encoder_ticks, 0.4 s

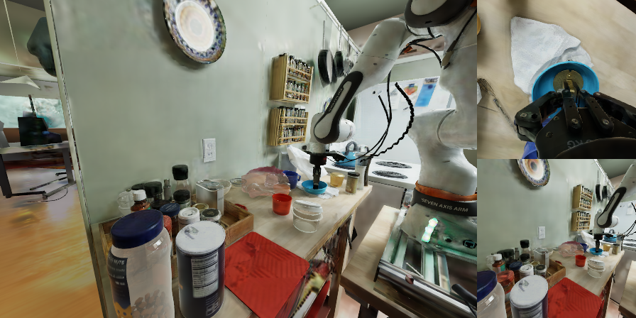R joints 47 3 -51 -158 9 158 -37, 380 -37 38, -3 1 -100, -41 91 2, 11. Camera 51 766 333, 73 -65 -21, -66 -75 2
2581,2084,1472,254,2149,3847,1630,11

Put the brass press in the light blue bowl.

2577,2098,1482,254,2188,3875,1594,48
